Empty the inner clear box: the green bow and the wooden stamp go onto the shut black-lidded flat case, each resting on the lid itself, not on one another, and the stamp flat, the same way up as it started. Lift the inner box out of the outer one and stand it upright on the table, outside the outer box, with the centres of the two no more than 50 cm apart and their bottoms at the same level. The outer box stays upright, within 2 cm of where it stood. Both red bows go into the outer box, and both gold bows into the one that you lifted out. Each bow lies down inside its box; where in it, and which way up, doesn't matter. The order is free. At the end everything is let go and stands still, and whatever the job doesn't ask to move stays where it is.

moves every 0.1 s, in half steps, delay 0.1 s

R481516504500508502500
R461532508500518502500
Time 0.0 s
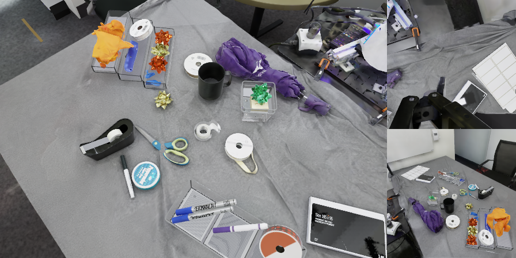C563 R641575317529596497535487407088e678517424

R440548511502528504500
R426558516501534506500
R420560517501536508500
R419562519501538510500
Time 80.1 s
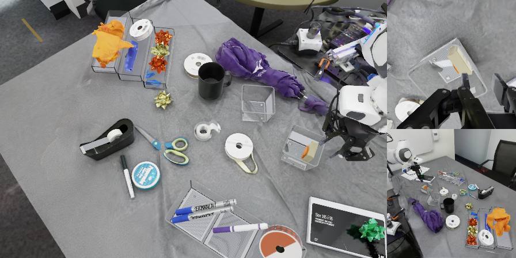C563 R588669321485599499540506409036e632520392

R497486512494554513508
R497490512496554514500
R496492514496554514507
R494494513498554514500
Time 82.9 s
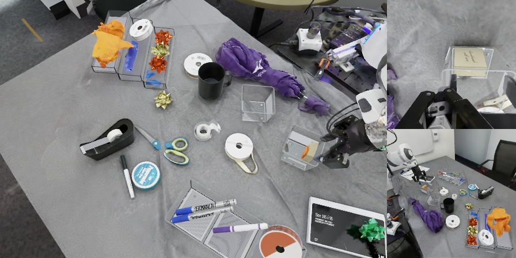C563 R585675324469594516454500411063e628524385

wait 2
R503496506
R507496511
R507496511
R507496511
R507496511
R507496511
R505496511
R503494508
R501492506
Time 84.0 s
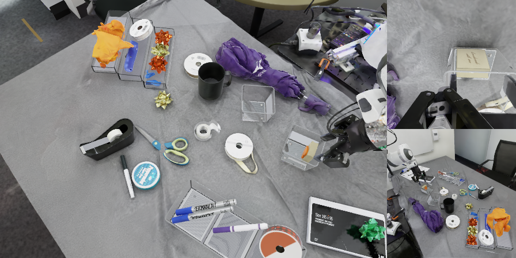C563 R586676325470594517454501411063e628524385

R500492502
R494508501
R488524501
R490526501
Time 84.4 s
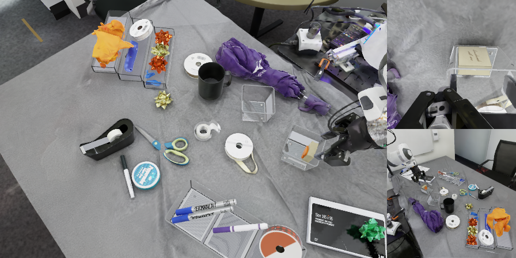C563 R585675326468593517454500411063e629524385

R490536501
R490542497499500494500
R491546495499500494500
R493542491499500494500
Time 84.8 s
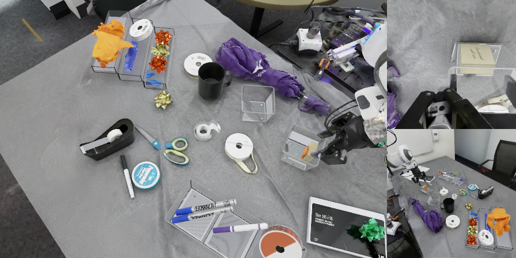C563 R584677328467593517454500411063e628524385

R491540489499500494500
R491540489499500494500
R491542489
R489544491
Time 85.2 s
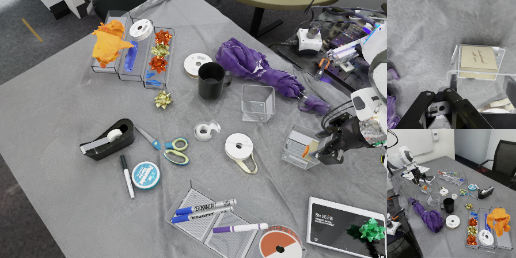C563 R584679328468593517454500411063e626525384

R491542489
R491538487
R494532485
R494526483
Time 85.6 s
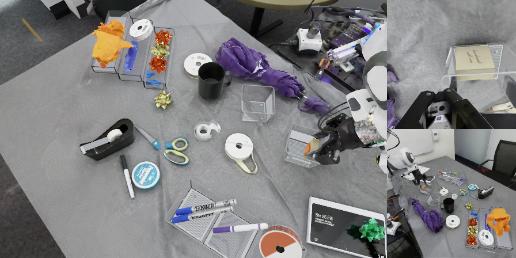C563 R583682329468593517454501411063e624527383

R494524483
R494522483
R494522483
R496522485
R499522488
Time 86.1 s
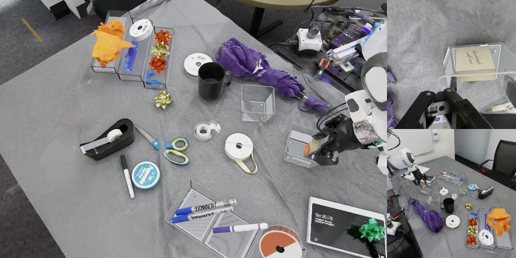C563 R582682328468593517454500411063e623527383

R503522492498500496460
R505522492498500496460
R505522494498500496460
R502518496500502496460
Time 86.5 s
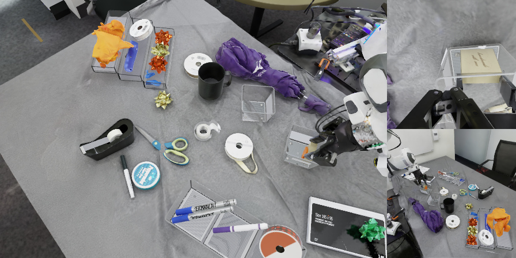C563 R582682327468593516454500411049e623528382

R504518498500502496460
R504518498500502496460
R504518498
R504518498
R504518498
R504518498
R504518498
R504518498
R504518498
R504518498
R504518498
R504518498
R504518498
R504518498
R504518498
R504518498
R504518498
R504518498
R504518498
R504518498500502496514
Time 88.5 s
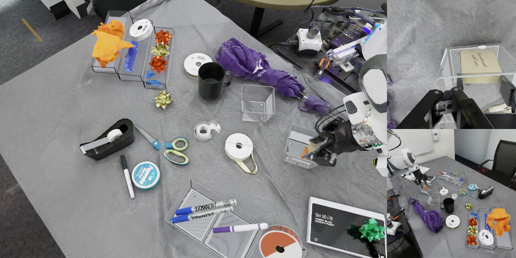C563 R582682327468593516454500411049e622528382

R504518498500502496510
R504518498500502496510
R504514498
hold
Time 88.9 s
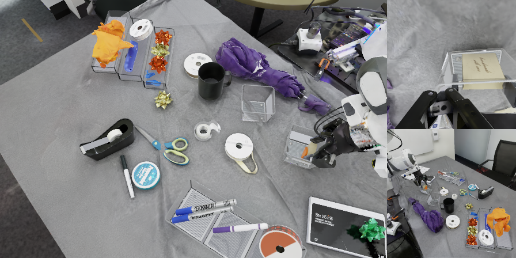C563 R583686327471594517453501411059e621529381

R498490496
R500490500
R500490500
R500490502
R500490502
R500490502
R500490502
R500492502
R500492504
